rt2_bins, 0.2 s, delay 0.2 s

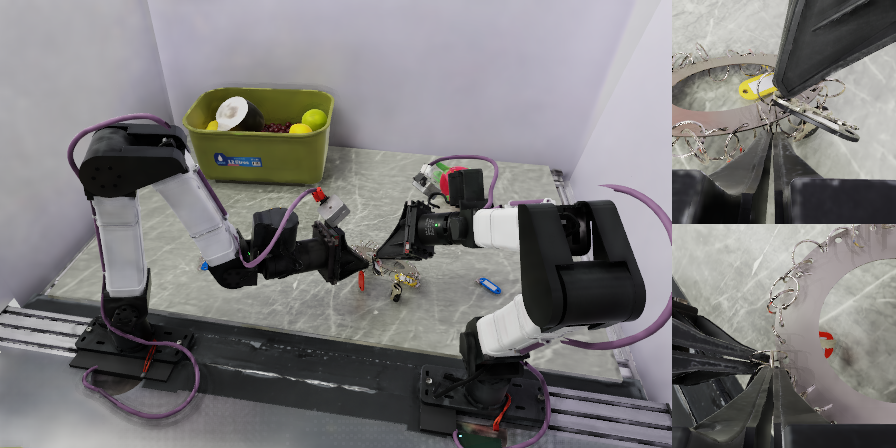R 210 -116 116, 32 83 -45, 51 -55 -66, 1. L 190 -79 100, 56 -81 -15, -80 -58 16, 3. Camera -452 -143 705, 77 14 -62, 17 -98 0

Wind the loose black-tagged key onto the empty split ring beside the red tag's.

0 128 128 128 128 128 128 255 128 128 128 128 128 128 253
